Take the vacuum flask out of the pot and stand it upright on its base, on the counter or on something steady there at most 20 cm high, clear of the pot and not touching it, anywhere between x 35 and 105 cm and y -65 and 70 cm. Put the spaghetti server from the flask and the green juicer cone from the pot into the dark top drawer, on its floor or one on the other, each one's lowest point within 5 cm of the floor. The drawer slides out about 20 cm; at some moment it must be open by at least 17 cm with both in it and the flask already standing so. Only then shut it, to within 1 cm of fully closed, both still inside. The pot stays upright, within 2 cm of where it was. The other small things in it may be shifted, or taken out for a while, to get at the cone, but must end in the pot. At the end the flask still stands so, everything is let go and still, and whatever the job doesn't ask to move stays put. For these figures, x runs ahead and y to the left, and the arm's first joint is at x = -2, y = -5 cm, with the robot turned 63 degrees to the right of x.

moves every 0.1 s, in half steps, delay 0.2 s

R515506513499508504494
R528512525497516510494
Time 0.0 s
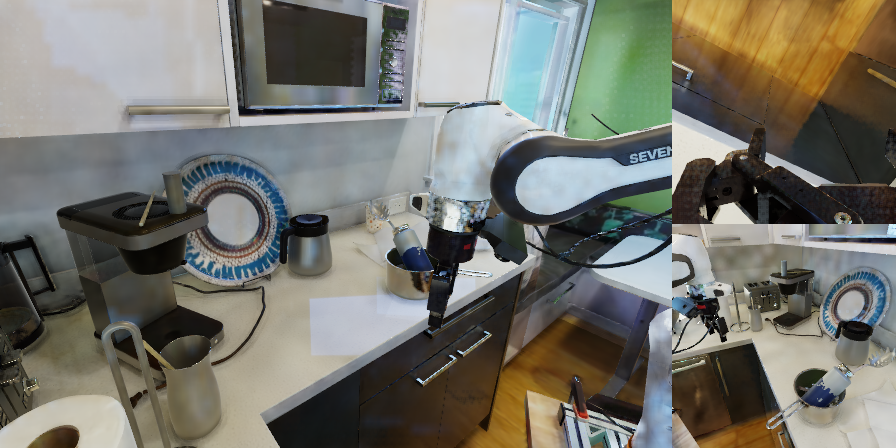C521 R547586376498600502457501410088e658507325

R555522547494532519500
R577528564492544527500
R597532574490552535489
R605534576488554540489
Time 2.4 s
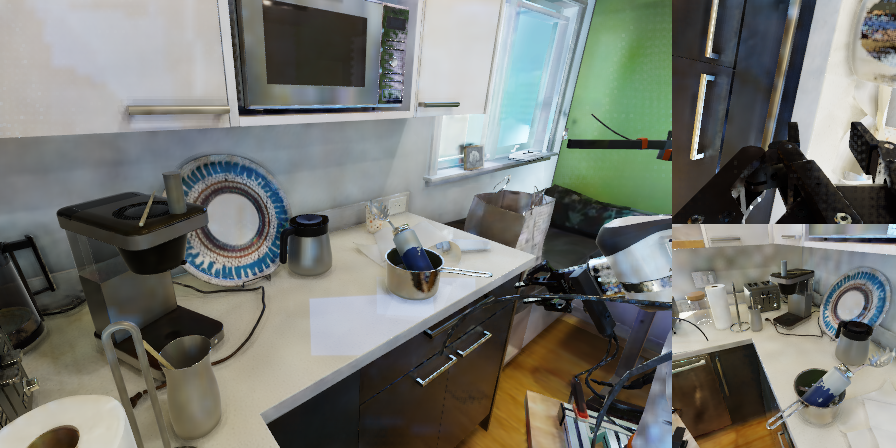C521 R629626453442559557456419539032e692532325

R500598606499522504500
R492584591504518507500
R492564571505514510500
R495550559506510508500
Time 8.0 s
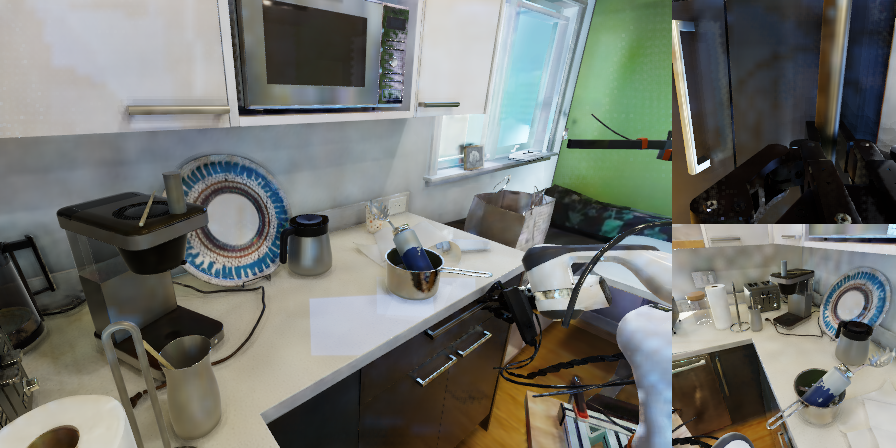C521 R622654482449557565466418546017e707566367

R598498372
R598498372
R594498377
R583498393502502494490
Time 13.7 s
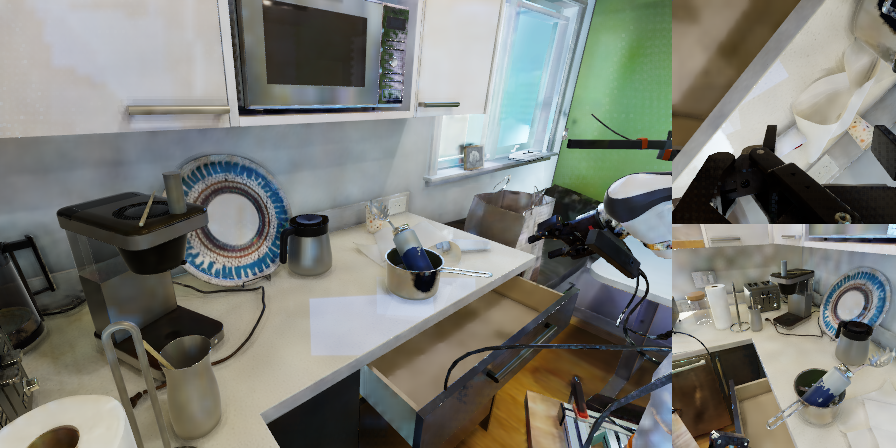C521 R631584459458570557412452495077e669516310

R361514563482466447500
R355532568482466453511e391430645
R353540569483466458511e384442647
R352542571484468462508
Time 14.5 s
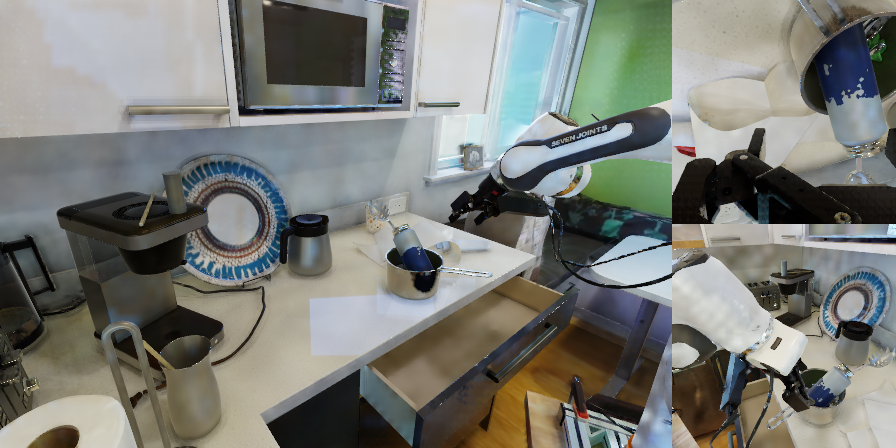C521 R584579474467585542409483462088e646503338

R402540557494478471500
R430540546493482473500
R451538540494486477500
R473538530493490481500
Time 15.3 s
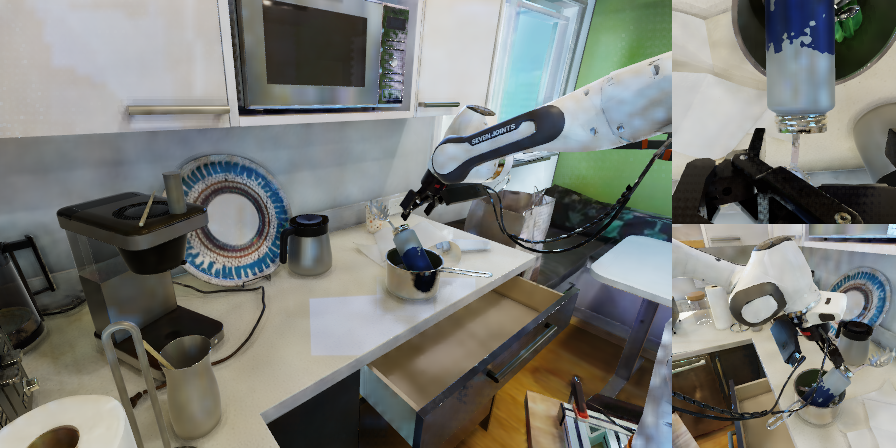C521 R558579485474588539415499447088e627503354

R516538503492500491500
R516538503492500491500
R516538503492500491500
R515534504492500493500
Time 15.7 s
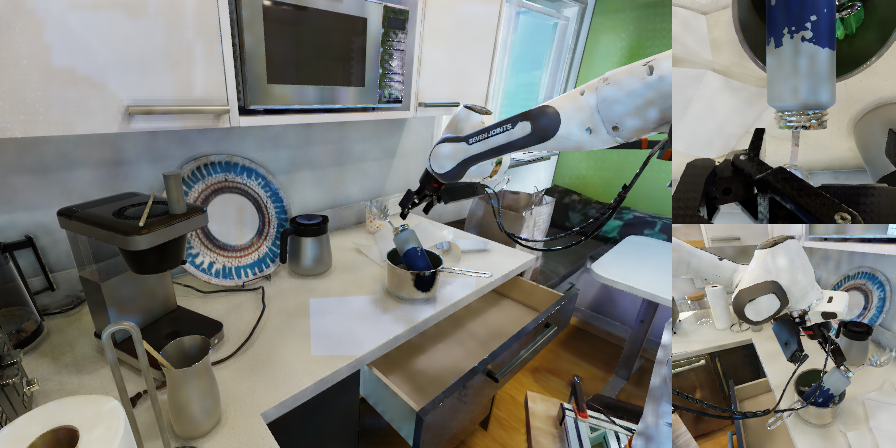C521 R558580485475589539415499447088e626504355

R513524506495500494500
R507512506
R501502502
R499496498
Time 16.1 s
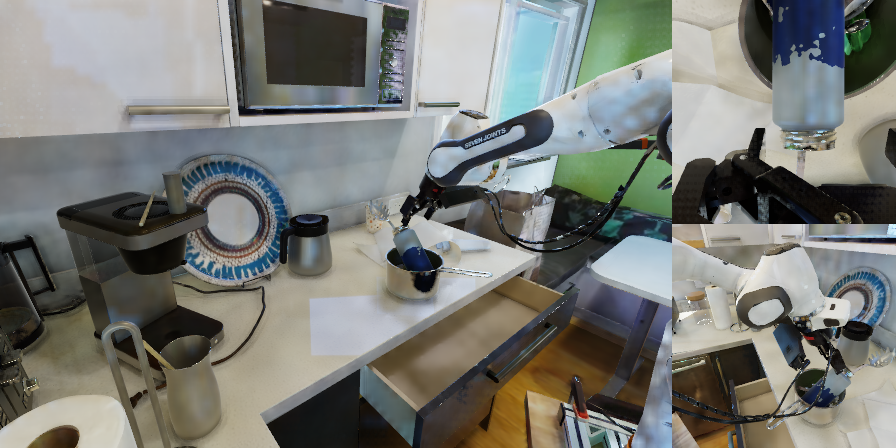C521 R560585486478591536415501447088e624504356

R499494496
R499496496
R499498496
R501498496
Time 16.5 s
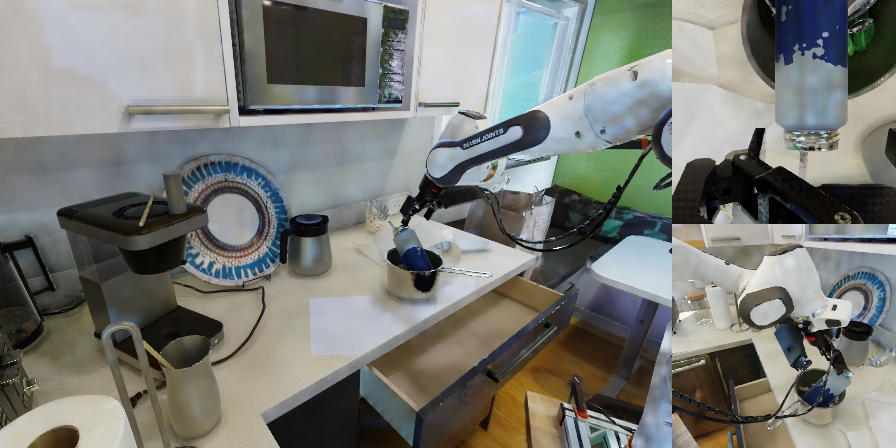C521 R560584486478591536415501447088e624504356

R501498496
R501498496
R501498496
R501498496
R497522503
R492546512499496502500
R487570523
R485590537502496499500
R483594545
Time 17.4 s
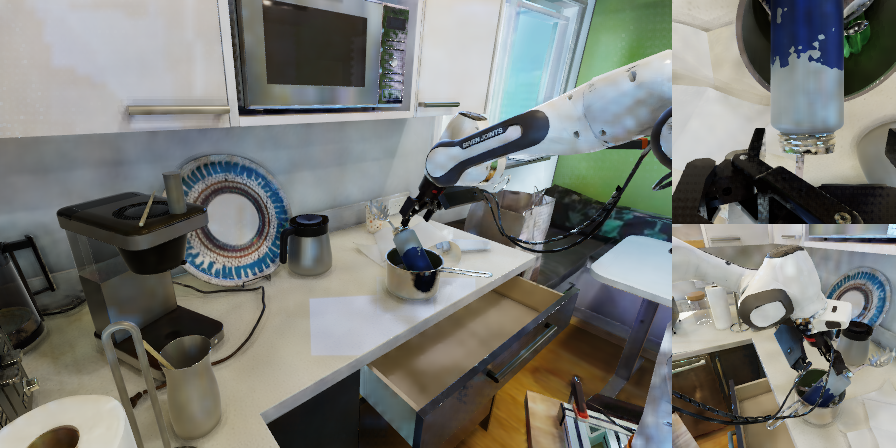C521 R559587485476591533417498445088e622505358

R482592547
R483578545
R483564543
R486544540506502500500
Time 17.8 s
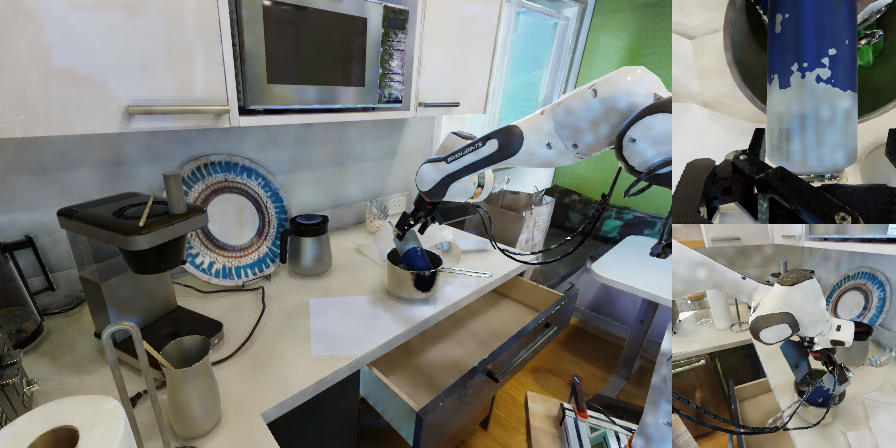C521 R557600488476591532417498444088e616507362

R487530536506502500500
R491516531506502500500
R495508526506500500500
R495504524506500500500
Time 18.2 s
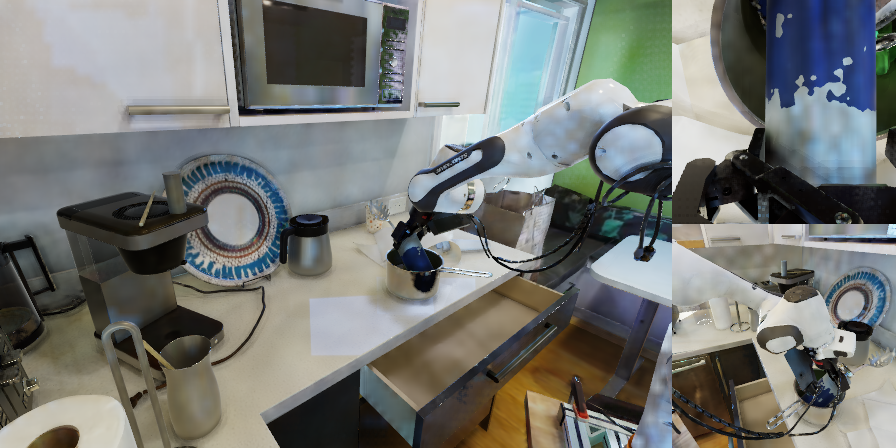C521 R556606491476592532417498444088e612509366

R496504522506500500500
R496504520506502500500
R496506520506502500500
R497506516
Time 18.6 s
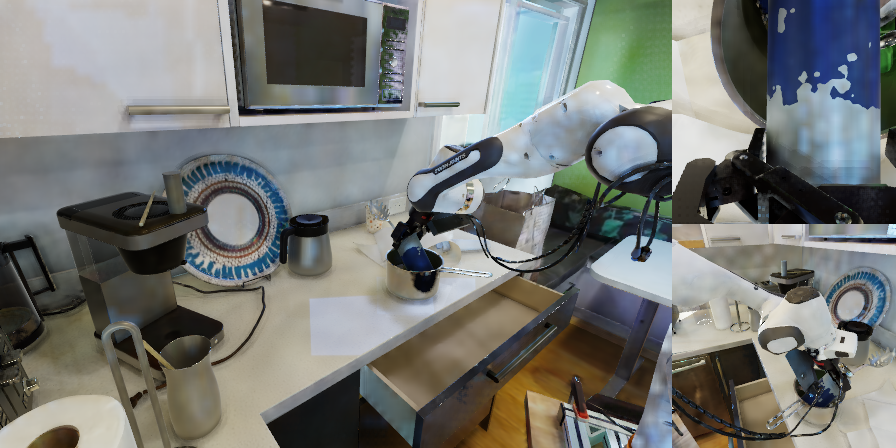C521 R556606492476591533417498444088e612509366

R497506512
R498502508501500498460
R499500504500500500460
R500498500500500500460
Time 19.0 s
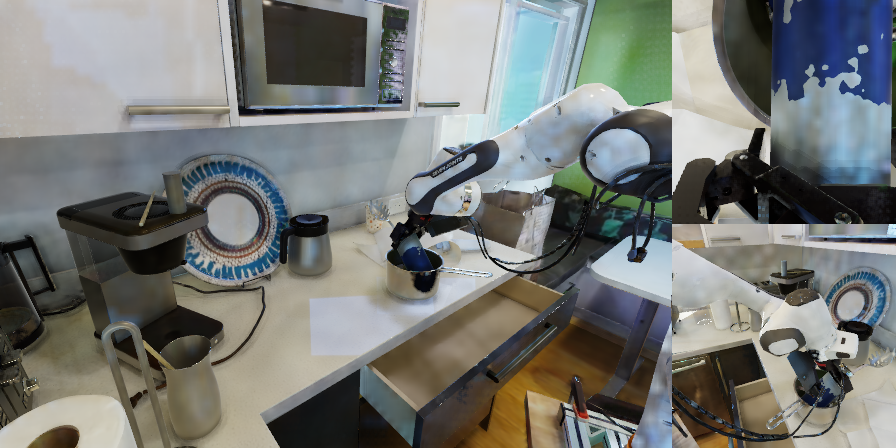C521 R555607493476591535417500444085e611510367

R501498498500500500460
R501498498500500500460
R501498498500500500460
hold
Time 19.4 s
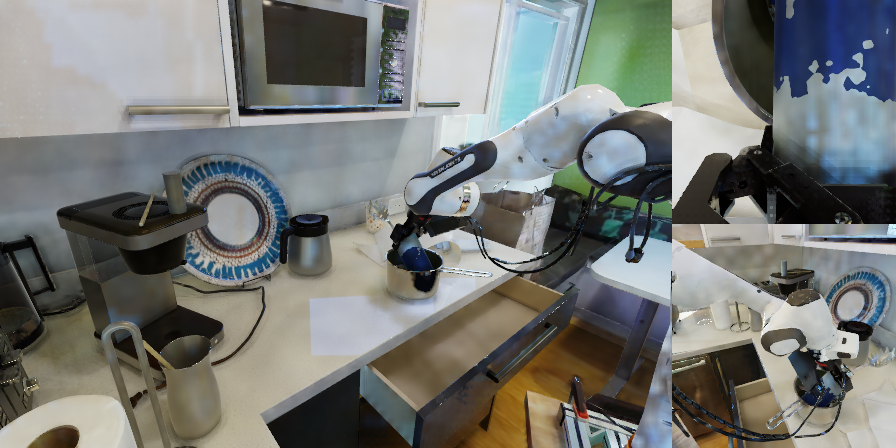C521 R555607494476591535417500444075e610510368

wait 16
R500472500502500501490
R498448501503500503490
R498410501508502507490
R496380501510504509490
R496348484514506510490
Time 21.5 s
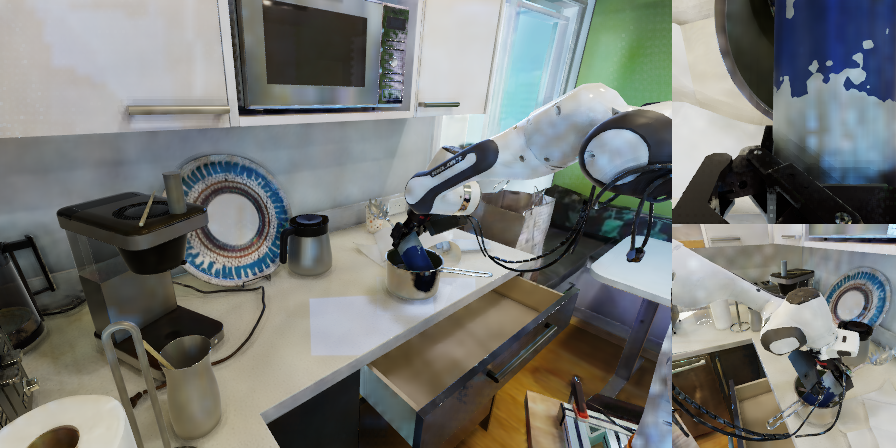C521 R555603494476590537417501444075e612509366

R499328468516508511490
R488328440518518511490
R480338417516528509490
R468394403515538506490
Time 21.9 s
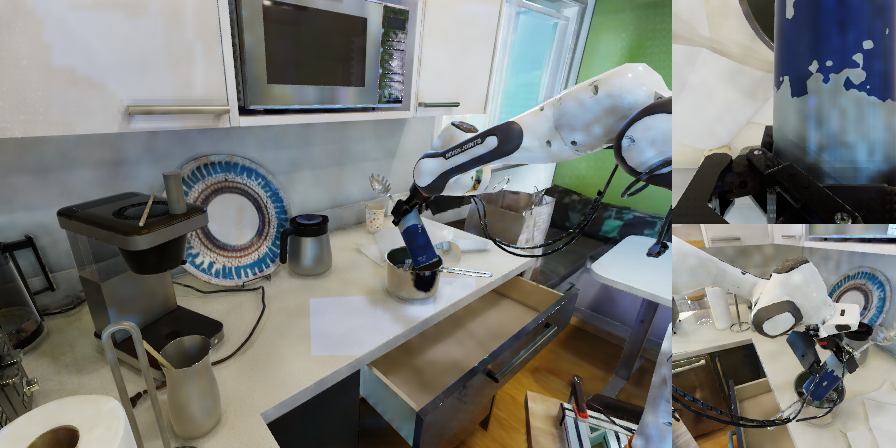C521 R553576493475583549414504449075e621505358

R468446416509532505490
R460484422509538505490
R475504449506532502490
R470510447510540501490
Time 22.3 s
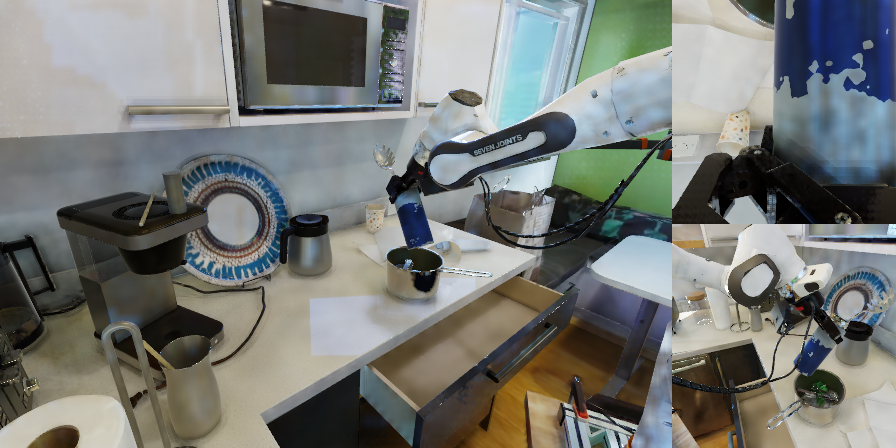C521 R547565481482579559407505464075e628503350

R478504460510534501490
R464502446516544503490
R452500430529540506490
R454496435531532507490
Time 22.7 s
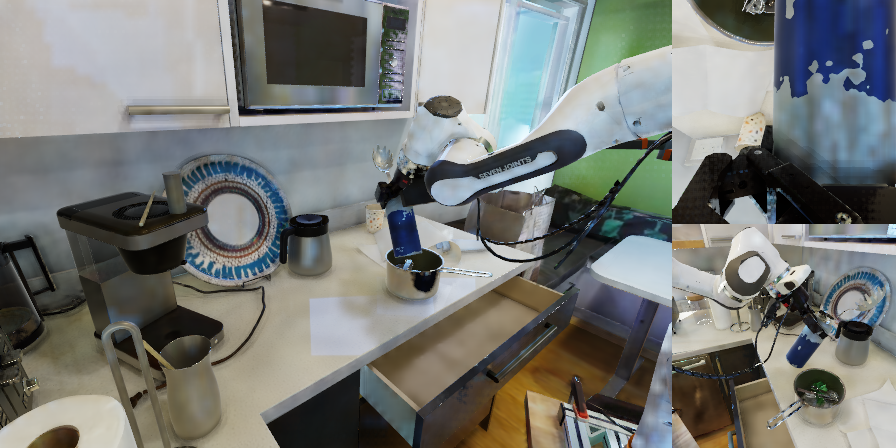C521 R542567474492576565402507479075e627502347

R444498421541528508490
R467496442533522508490
R454510430547516510490
R441522418559510511490
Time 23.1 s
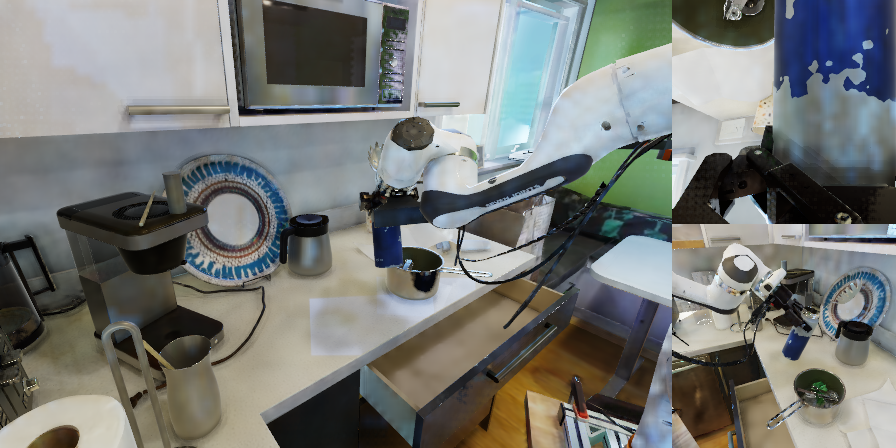C521 R531568462500562578400506495075e625502344

R445564424555508512490
R449602433542506512490
R466616465522504509490
R481612492513504504490
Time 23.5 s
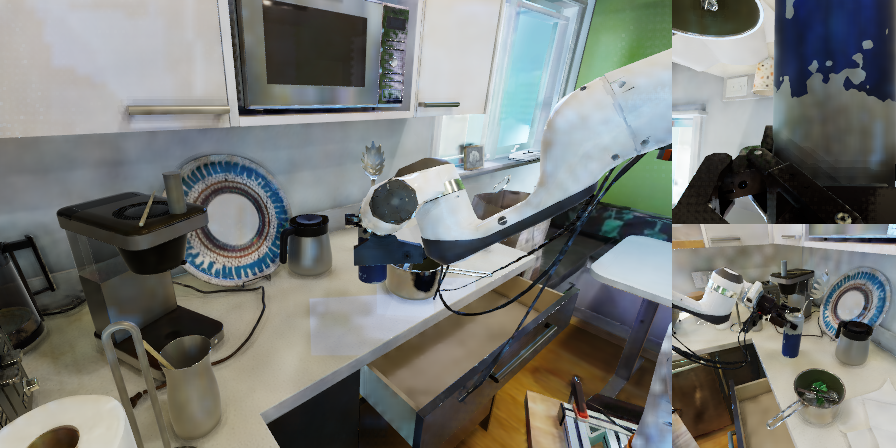C521 R523576450500540592400502499075e621503344

R489586509508504502490
R493562510506504500490
R491538508504504499490
R492522506506504500490
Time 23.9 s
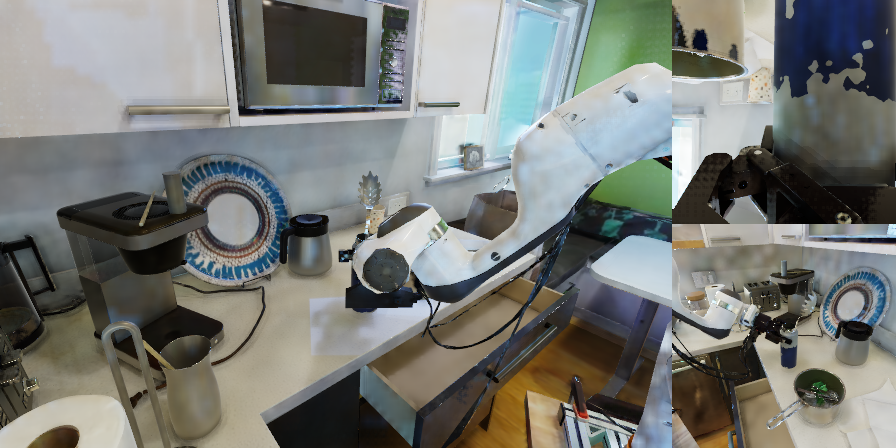C521 R521594448500537593400500500075e613504348

R493506504506502500490
R491496504506502500490
R493492504
R493492504
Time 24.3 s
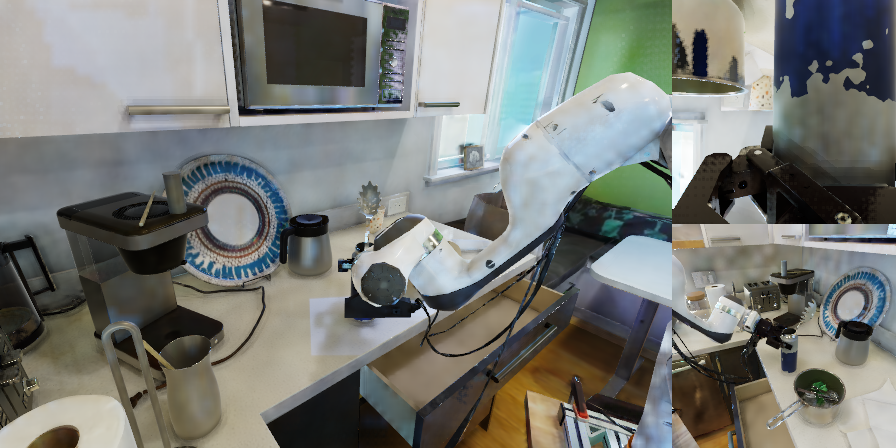C521 R521597448500537593400500500075e611505350

R492492506
R494492507
R493494504
R494498505
R496500505
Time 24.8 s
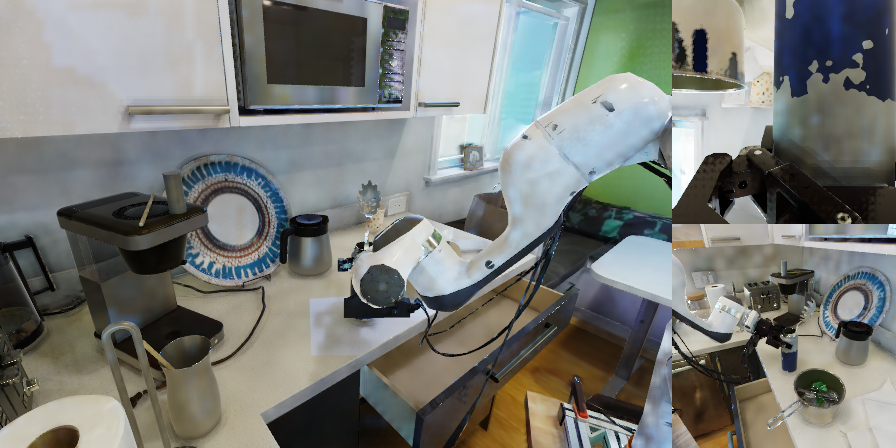C521 R520595448501535594400500501075e611505350

R499502504
hold
hold
hold
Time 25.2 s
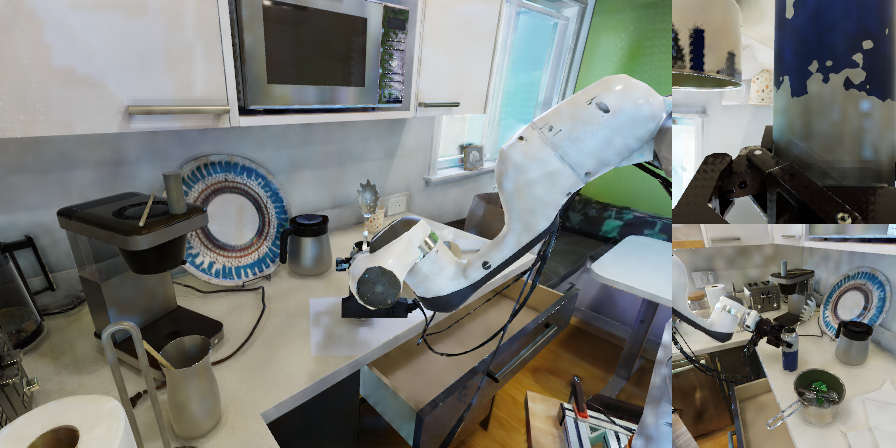C521 R520596448501534594400501501075e610506350

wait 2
R500508500
R502518501
R502524501
R502528499
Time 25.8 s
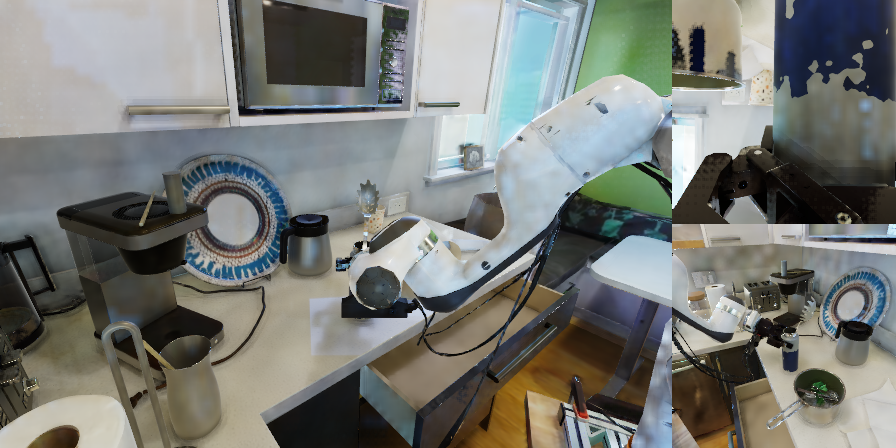C521 R520596449501534594400500501075e609506351

R502522499
R502512499
R504506499
R505506497
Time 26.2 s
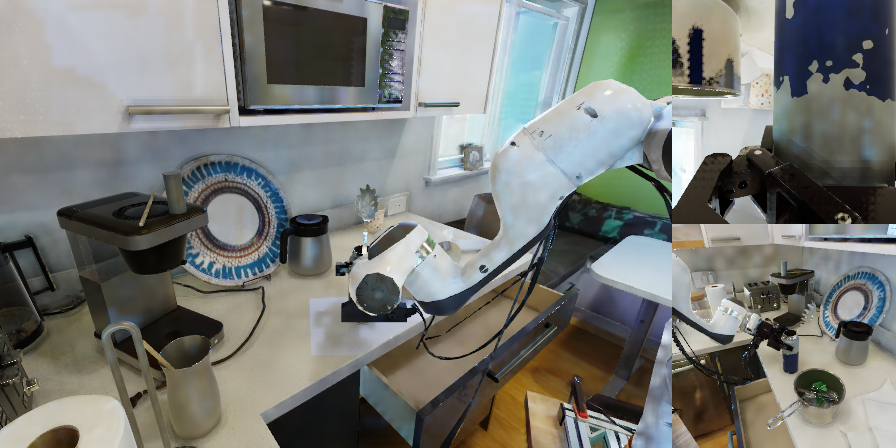C521 R520599449501534594400500501075e608506351

R505506497499500502514
R505506497499500502513
R505506497498500501513
R505508497498500499508
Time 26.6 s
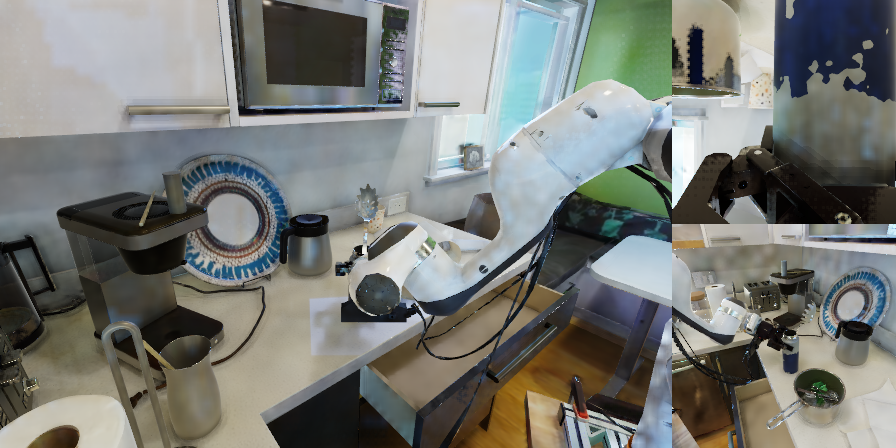C521 R520599449501534594400500501084e608506351

R506508495
R504508495
R504508495
R504508495
R503506497
R503504497
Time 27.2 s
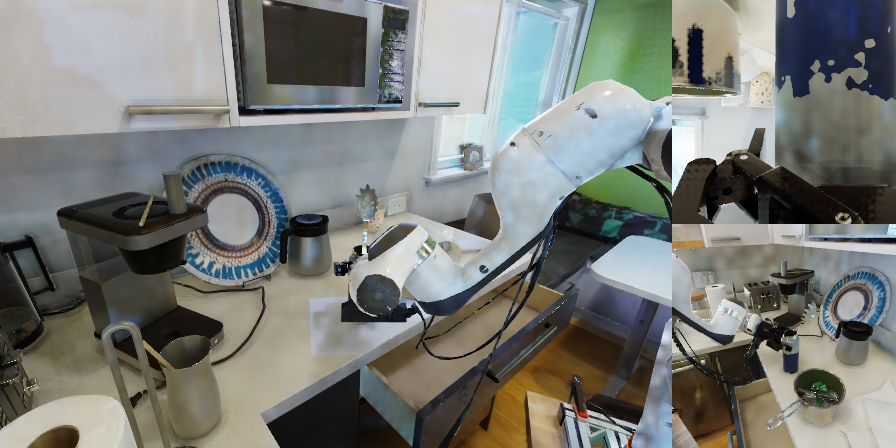C521 R520599449501534594400500501088e608506352

hold
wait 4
R500480494
R499460489
R499428483
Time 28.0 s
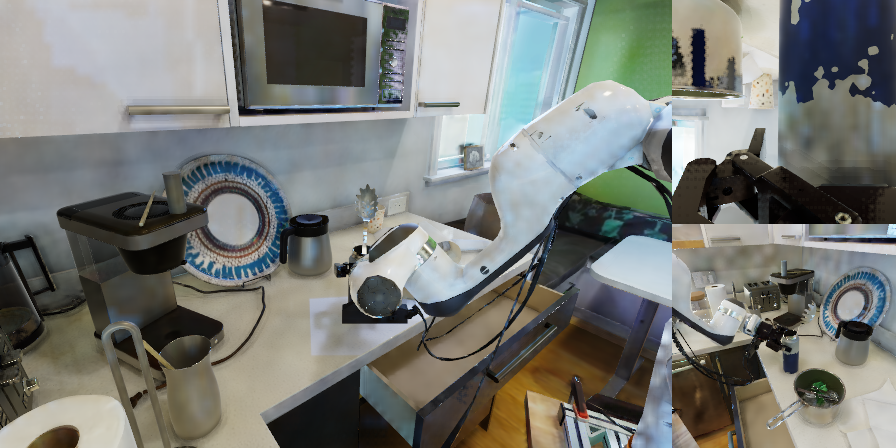C521 R520599449501534594400500501088e609506351

R498406479
R498400477
R498406479
R499426483
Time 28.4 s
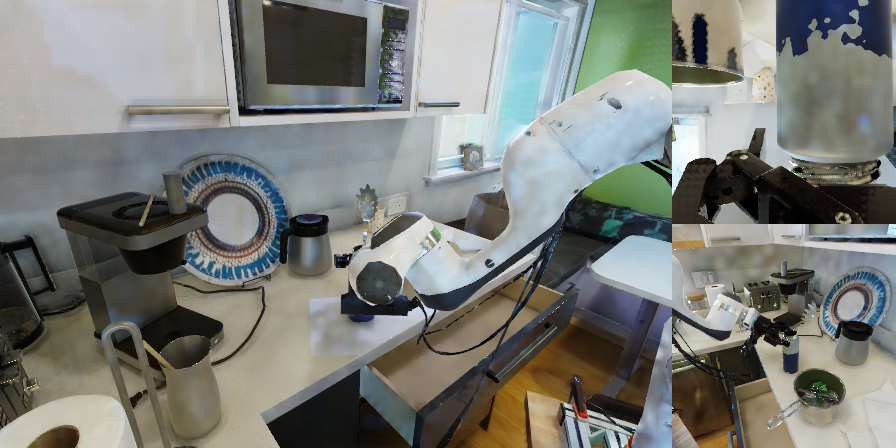C521 R520589446501534594400498502088e613505347

R500446487
R498464491
R497476495
R497486497
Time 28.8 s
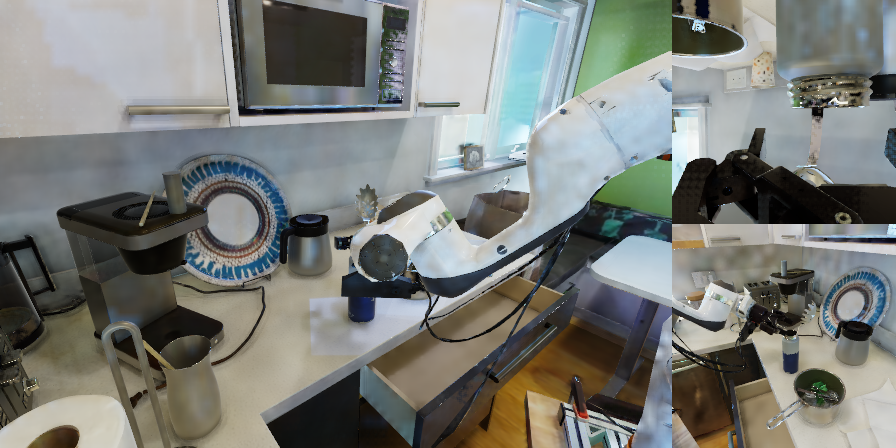C521 R520579444501534594400497502088e618503343

R496492499
R496494501
R496496501
R496494501
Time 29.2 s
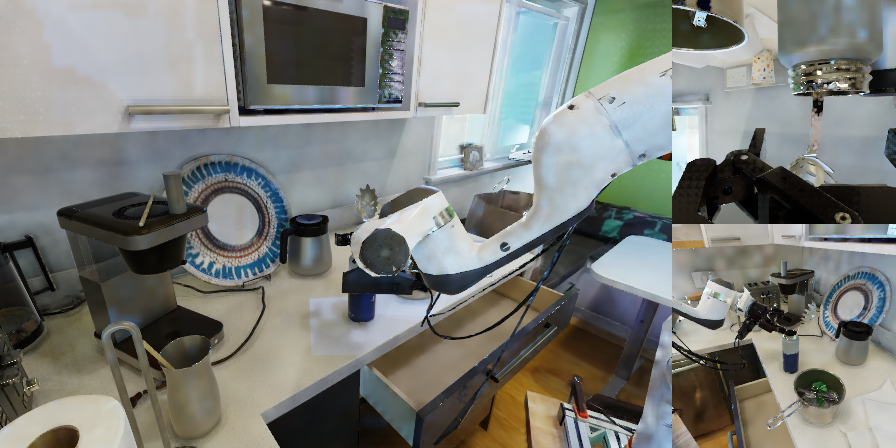C521 R520578443501534594400498501088e619503343

R498494501
R497496503
R499498504
hold
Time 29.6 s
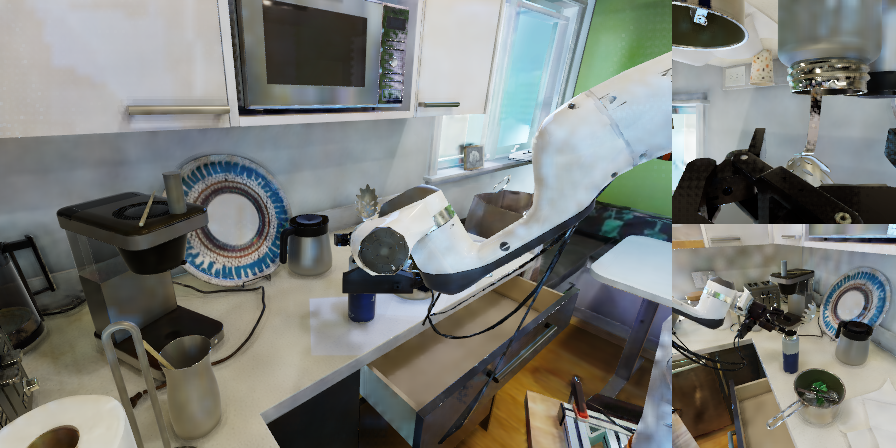C521 R520577443501535594400500501088e619503343

hold
hold
hold
hold
hold
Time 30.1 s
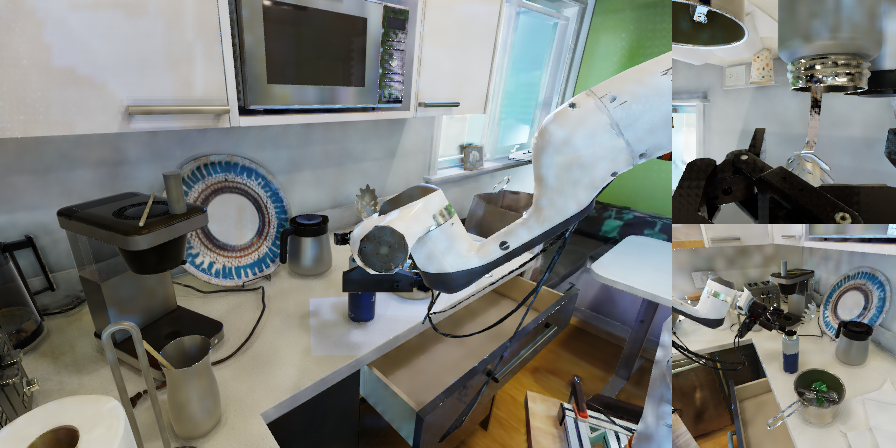C521 R520577443501534594400500501088e619503343

hold
R502508521499508502476
R504512543499518502476
R504516557500522500460
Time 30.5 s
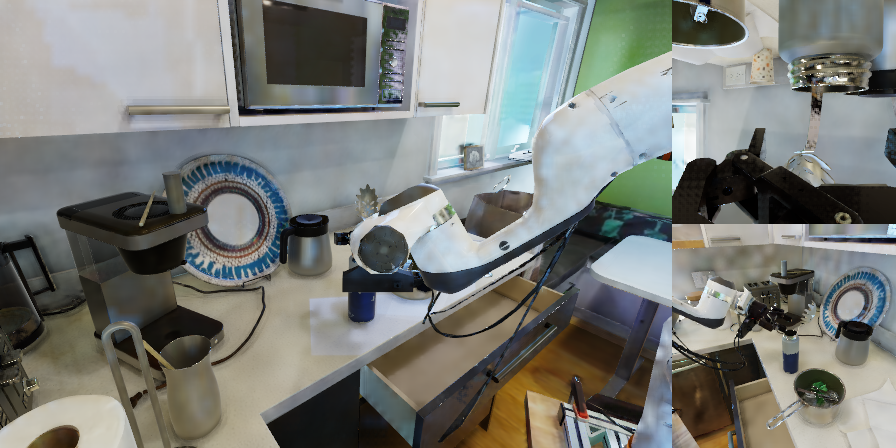C521 R520577444501535594400500501085e619503343

R500520563500524500465
R498520551501520498474
R496516541502518499484
R497510526502512499493
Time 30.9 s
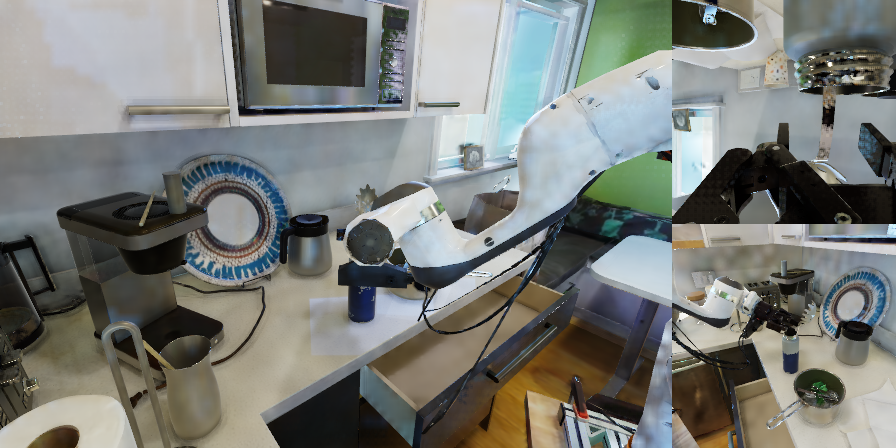C521 R522578451509536593401499510047e615504346

R497504516502508499500
R500502508502506501500
R503498505502506501500
R503498503504506499500
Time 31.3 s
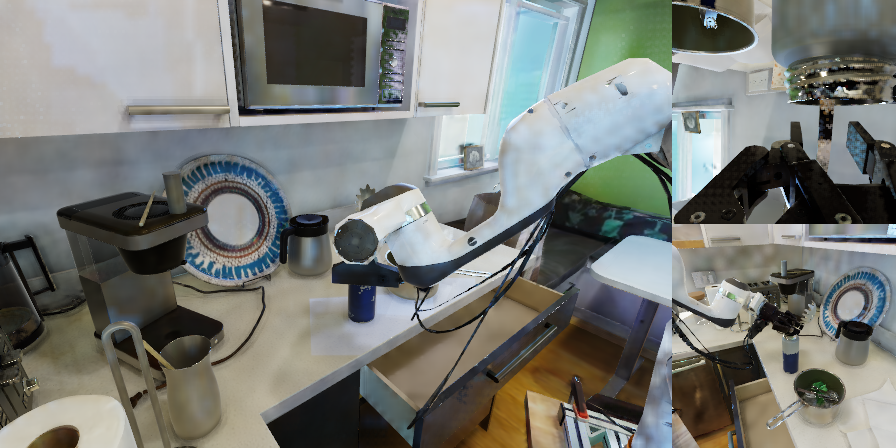C521 R521580454512536592401500513039e611505349

R503500505504504499500
R501502502502504499460
R498502501502502501460
R498500499502502501463
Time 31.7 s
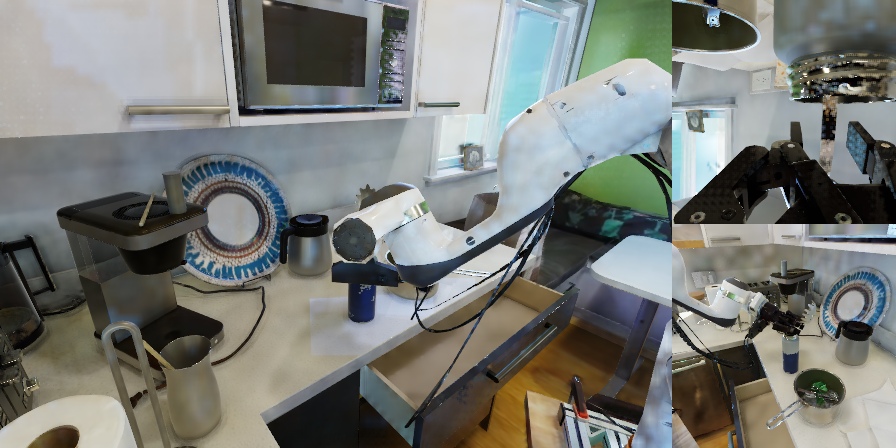C521 R521580454514536592401500515037e611505350

R498498499502500501473
R499498498501500502482
R501498498501500502489
R500500500501500502489
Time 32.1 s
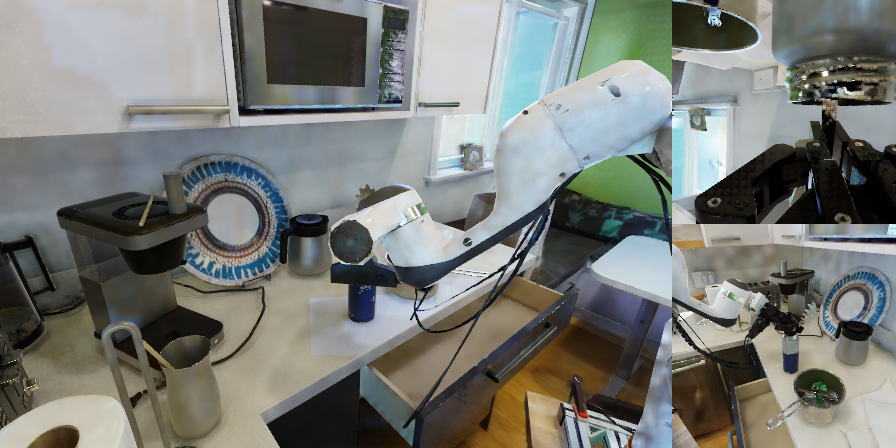C521 R521580454515535592401500516011e610506350

R500500500502500501489
hold
hold
hold
